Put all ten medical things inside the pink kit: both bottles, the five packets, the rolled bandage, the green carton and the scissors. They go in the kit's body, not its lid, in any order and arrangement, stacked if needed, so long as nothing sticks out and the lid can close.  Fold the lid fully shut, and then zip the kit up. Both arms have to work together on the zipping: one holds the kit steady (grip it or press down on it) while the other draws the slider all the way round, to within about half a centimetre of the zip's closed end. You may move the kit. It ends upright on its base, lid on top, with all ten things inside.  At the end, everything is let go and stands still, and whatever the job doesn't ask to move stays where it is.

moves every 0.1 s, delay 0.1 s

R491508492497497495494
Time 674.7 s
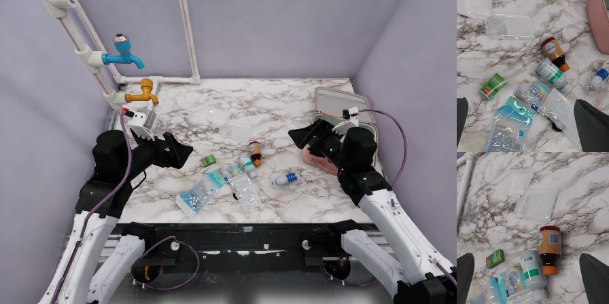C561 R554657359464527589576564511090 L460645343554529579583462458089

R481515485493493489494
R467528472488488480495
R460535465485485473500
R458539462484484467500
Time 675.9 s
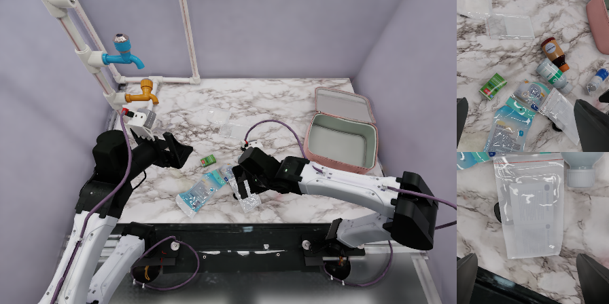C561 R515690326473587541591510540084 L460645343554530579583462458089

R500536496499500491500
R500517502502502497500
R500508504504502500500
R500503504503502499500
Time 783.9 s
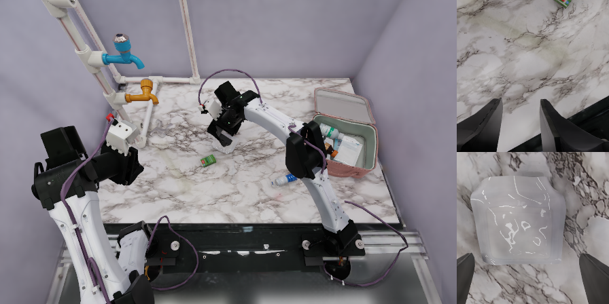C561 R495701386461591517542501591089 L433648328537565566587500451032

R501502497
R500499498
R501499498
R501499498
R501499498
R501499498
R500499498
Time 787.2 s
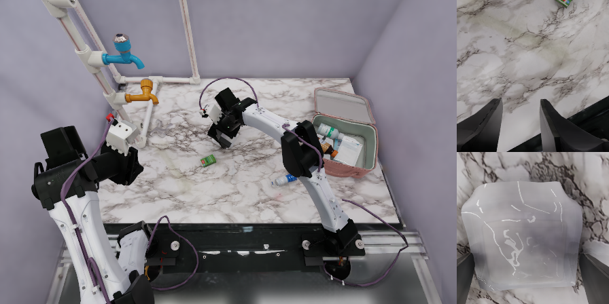C561 R495710390461590521542497591089 L432648328537565566587500451032

R500508489495498499500
R500507491496498499500
R501506493497498499500
R501506494498499499500
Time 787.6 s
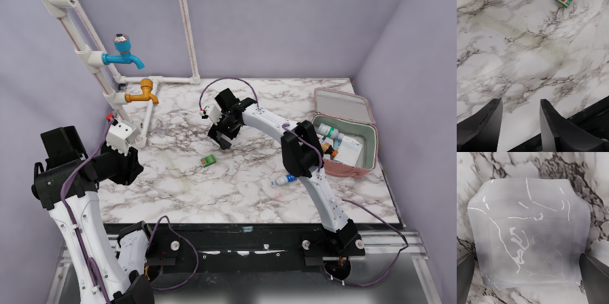C561 R495710389461590518541500591089 L432648328537565566587500451032

R501506495
R501506496
R501506496
R501505496
R501505496
R501505496
R501505496
R501505496
R501505496
R501505496
R501505496498500499467
R501505496498500499467
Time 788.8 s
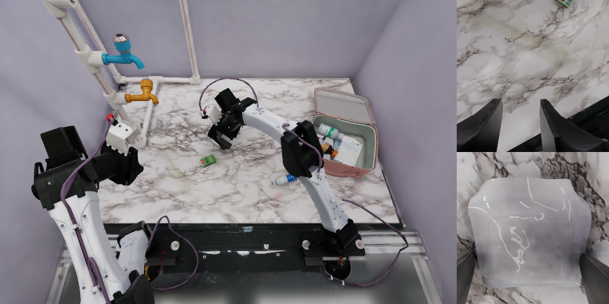C561 R495710389461590518541500591086 L432648328537565566587500451032

R501505497498500499474
R502505497498500499475
R502505497498500499475
R502505497
R502505497
R502505497
R502505497
R502492497
R502479497
R501461498
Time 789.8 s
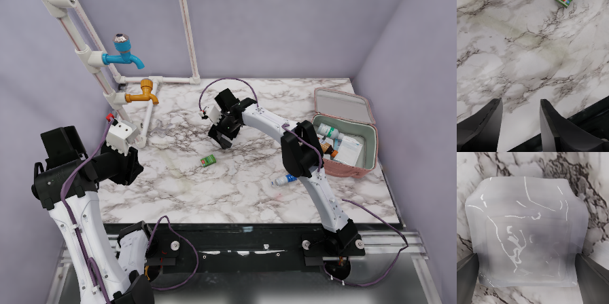C561 R494710388461590517540500592082 L432648328537565566587500451032

R501444498
R500438501
R498434507505501503490
R499447509506502504490
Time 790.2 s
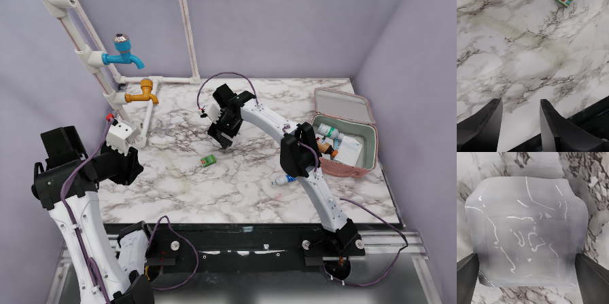C561 R495703385465593511539505592082 L432648328537565566587500451032

R499462509506502503490
R500475508505502503490
R498476510506502504490
R496473513508502505490
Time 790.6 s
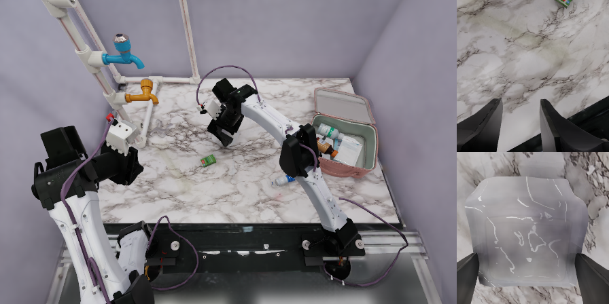C561 R496699384466594508539506592082 L432648328537565566587500451032

R494471515509502506490
R494471515509502506490
R495472514508502506490
R496476513507502505490
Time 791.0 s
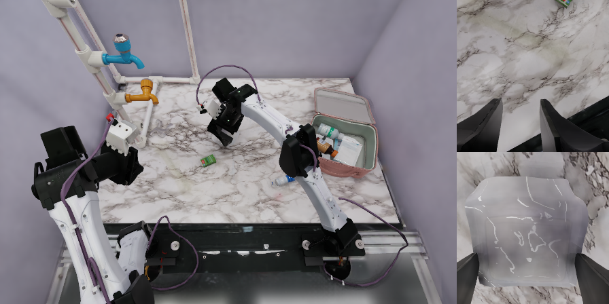C561 R496698384465593510539505592082 L432648328537565566587500451032

R498480510506501504490
R499483507505501503490
R501487504503501502490
R501494502
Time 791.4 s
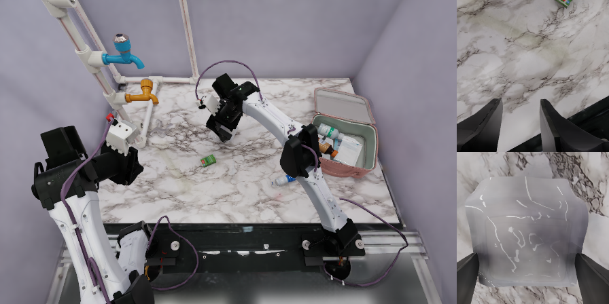C561 R494693387461591515539502592082 L432648328537565566587500451032

R503503500
R503510499498501498490
R503511499498501498490
R503510498498500498490
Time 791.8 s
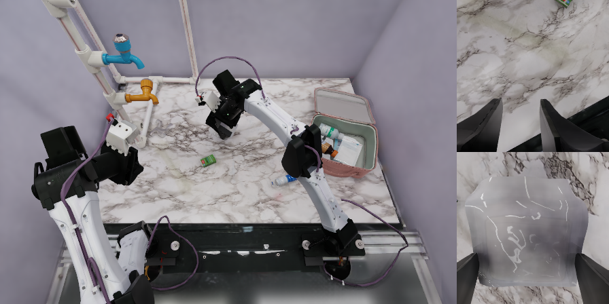C561 R494690387460590517539500592082 L432648328537565566587500451032

R502510498498500498490
R502509498
R502508499
R501508499
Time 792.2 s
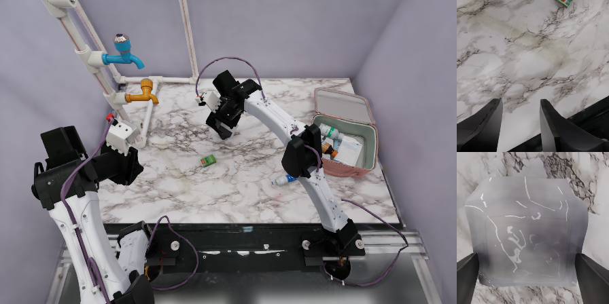C561 R494690387461590517540500592082 L432648328537565566587500451032

R501507499
R500505499
R500505499
R500504500
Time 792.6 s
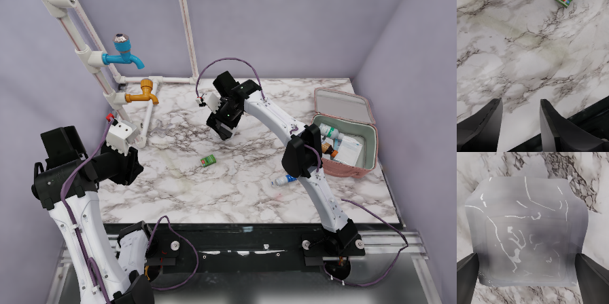C561 R494691387461591516540501592082 L432648328537565566587500451032

R500504500
R515499499
R531494499500501499490
R556483498500503500490
R570457502504503503490
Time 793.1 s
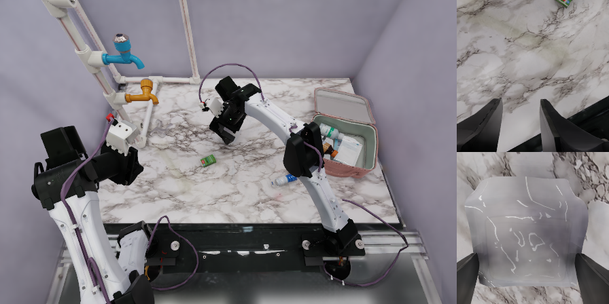C561 R500698384466594510542505591082 L432648328537565566587500451032

R574435507509502507490
R573429508511500509490
R571441503510499508490
R572456496506497505490
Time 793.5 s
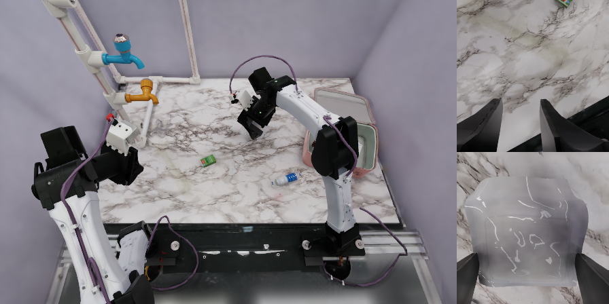C561 R527686386467593516549502587082 L432648328537565566587500451032

R574472492503497504490
R576479491502497503490
R578486488501496503490
R578488487501496503490
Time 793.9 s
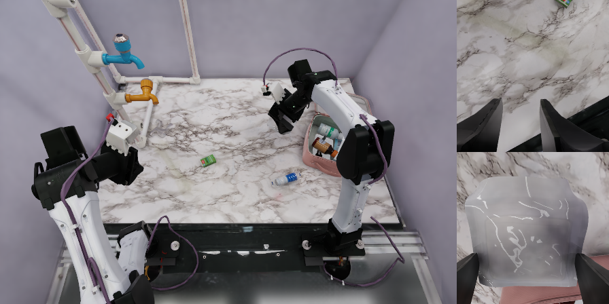C561 R553681387467592520554501584082 L432648328537565566587500451032

R576490487502496503490
R575491486502495503490
R573493486502495503490
R571494487502495503490
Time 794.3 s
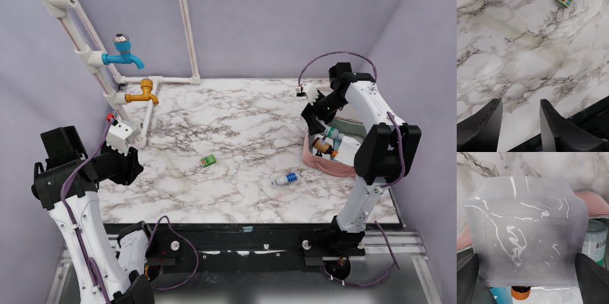C561 R582682386469592522558501581082 L432648328537565566587500451032

R547511488502494504490
R524529492501493504490
R501538495500492504490
R489538500501492505490
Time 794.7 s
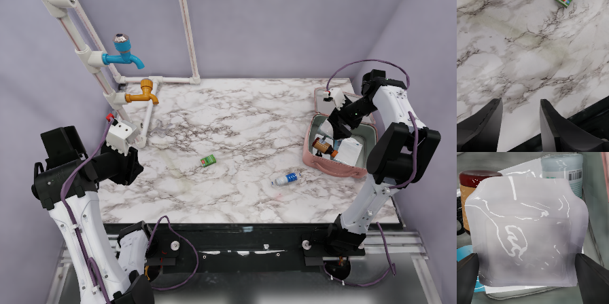C561 R601686382469592523560500580082 L432648328537565566587500451032

R490523505503494504490
R490509507504495504490
R490500507504496504514
R490498504503496504509
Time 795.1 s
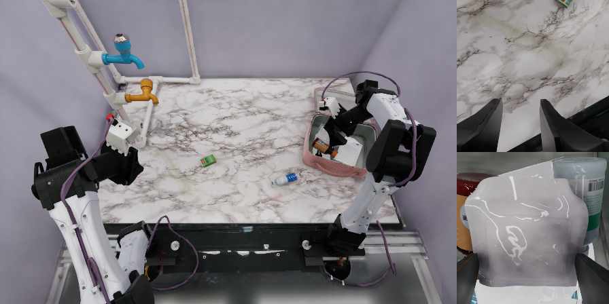C561 R601694382468592522558501582082 L432648328537565566587500451032

R489498502501496504508
R489498500501496504500
R490499499500497504500
R492499499500498503500
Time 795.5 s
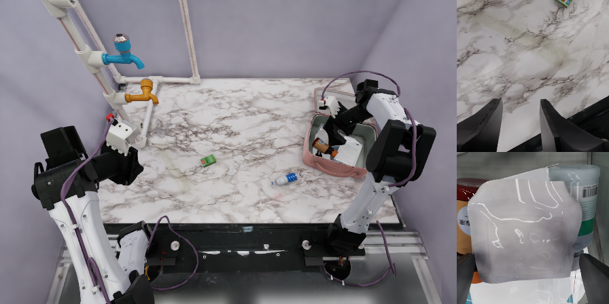C561 R600694383467591523556500583089 L432648328537565566587500451032

R495499498
R498500498
R499500497
R500500497
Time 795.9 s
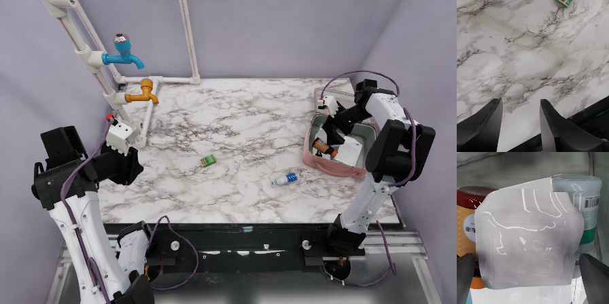C561 R599694383464590523555500584089 L432648328537565566587500451032

R500500498
R501500498
R501484498
R500468498
R484455496500502500500
R468446497502504499500
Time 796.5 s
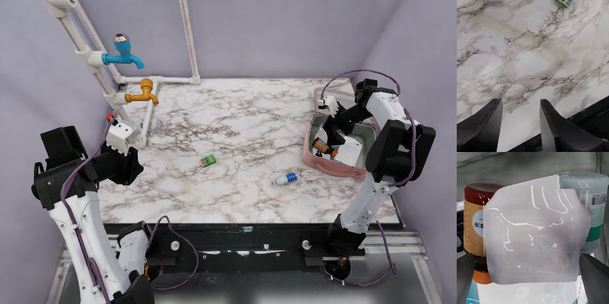C561 R598692382464591521555503584089 L432648328537565566587500451032

R443458491501507499500
R428467486501511499500
R424478485502515498500
R426489486502519498500
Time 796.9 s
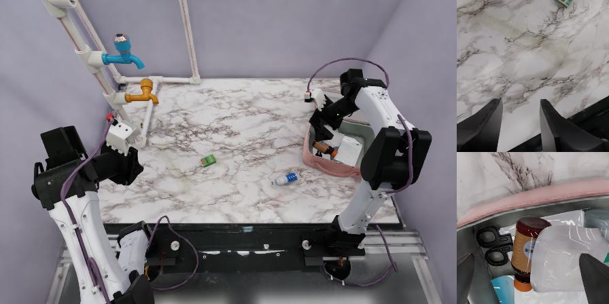C561 R579682379462591519554504584089 L432648328537565566587500451032

R430493493503521498489
R431494499505523498489
R430494502506523498492
R428494502508524499500
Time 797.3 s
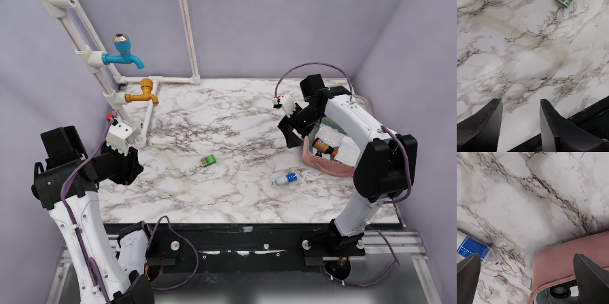C561 R553683371466592518560507579079 L432648328537565566587500451032

R427495503508524499500
R427498505508524500500
R426502507507524500500
R423503511507524500500
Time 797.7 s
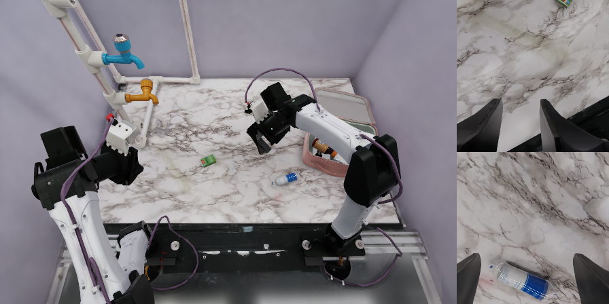C561 R528684365470593521569505573079 L432648328537565566587500451032

R421501511508524501500
R419499510508524502500
R420498508508524502500
R422499506507524501500
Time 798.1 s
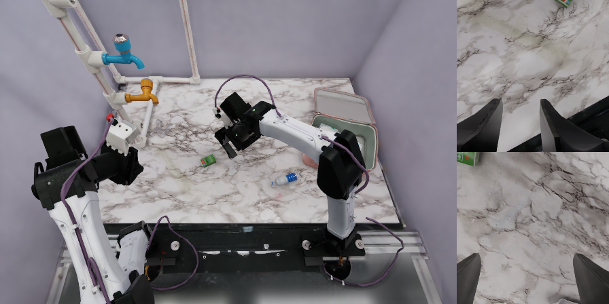C561 R502688362474593526577504564079 L432648328537565566587500451032

R432511505506522500500
R443523503505521499500
R470532506504517498500
R489534511505514498500
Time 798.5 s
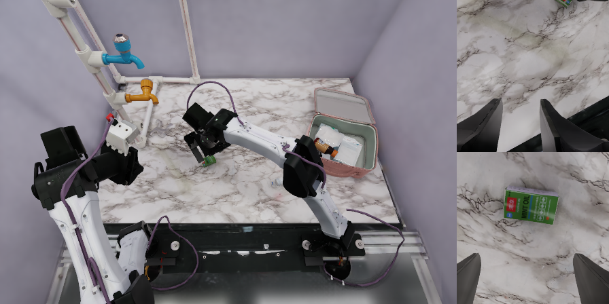C561 R478693359476592529584504555079 L432648328537565566587500451032

R501519515506512499500
R500505519508510501500
R497496521509508503500
R497494522509507503500
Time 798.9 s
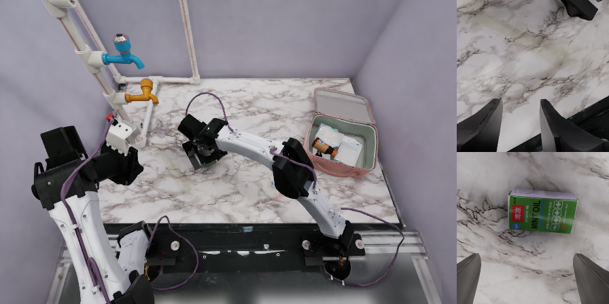C561 R477701356481594528587502550079 L432648328537565566587500451032

R498495521508506502500
R499495520508506502500
R499496517507506501500
R499496514506504501500
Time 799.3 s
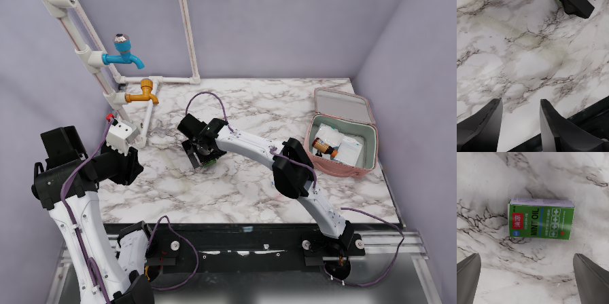C561 R476701359481593532588502548079 L432648328537565566587500451032

R500497509503503501500
R499498505
R499499501
hold
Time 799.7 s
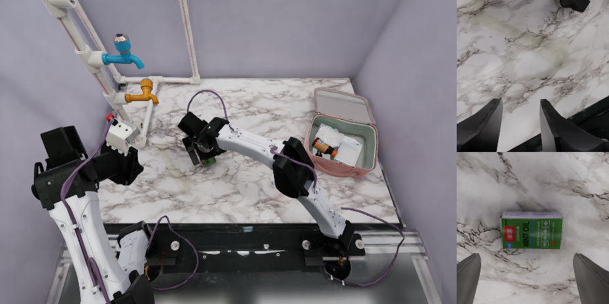C561 R476700362481591536589501545079 L432648328537565566587500451032

R498499499
R498499499
R499499499
hold
R500501498
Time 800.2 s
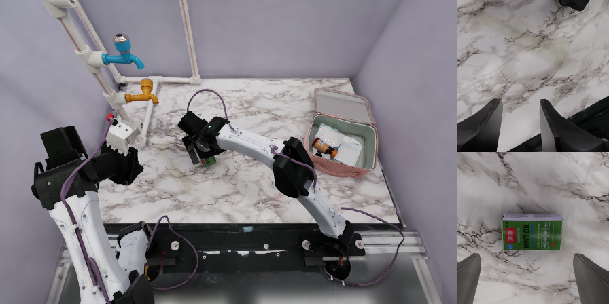C561 R476700362481591537590501545079 L432648328537565566587500451032

R500501497
R500501498
R501501498
R503512500499500499500
R504524501499501499500
R504528501
R504531500
R502526501
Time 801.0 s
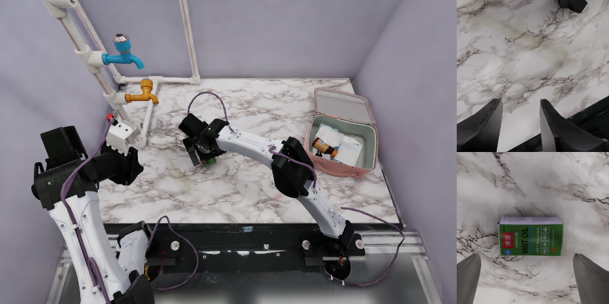C561 R477704362482591536590500544079 L432648328537565566587500451032

R500521501
R500514501
R501510500
R501507500
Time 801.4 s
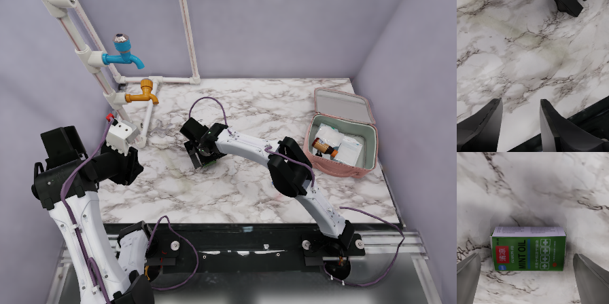C561 R477708362482591536590500544079 L432648328537565566587500451032

R502506500
R502507499500501500465
R503506499500501500465
R502504499500501500474
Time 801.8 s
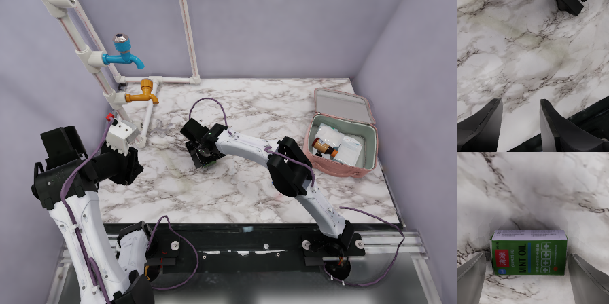C561 R476709362481591537590501544062 L432648328537565566587500451032

R501501500500500500490
R501501500500500500490
R501501500500500500490
hold
hold
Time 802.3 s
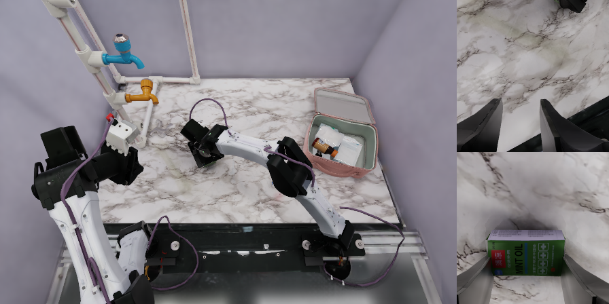C561 R477710362481591537590501544055 L432648328537565566587500451032

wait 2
R501488499
R501476499
R502458499
R502441499
R500435501
R501439499
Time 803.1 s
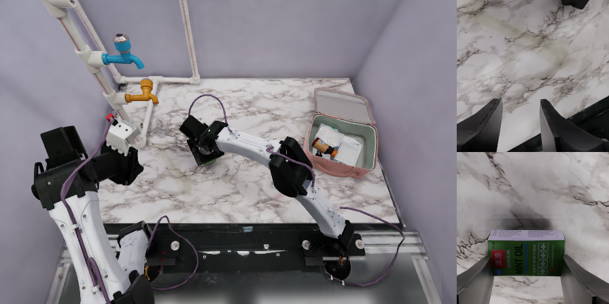C561 R476703363482591537590501544055 L432648328537565566587500451032

R506458496
R508474494498500497490
R508483494498500497490
R505485496
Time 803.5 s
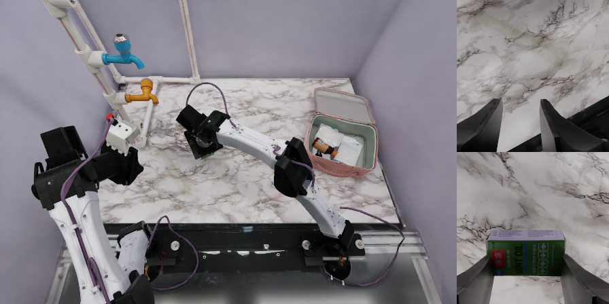C561 R476694363481591537590501544055 L432648328537565566587500451032

R503488497
R502489498
R501490499
R500493500
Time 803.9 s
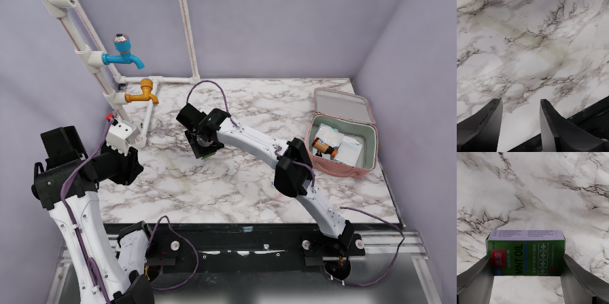C561 R477691362482592536590500544055 L432648328537565566587500451032

R500498499
hold
hold
hold
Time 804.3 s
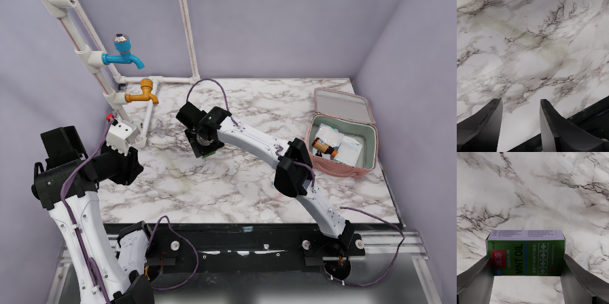C561 R477690362482592536590500544055 L432648328537565566587500451032

hold
R515496503
R531493506501499501490
R555486508501497501490
R569469515503495504490
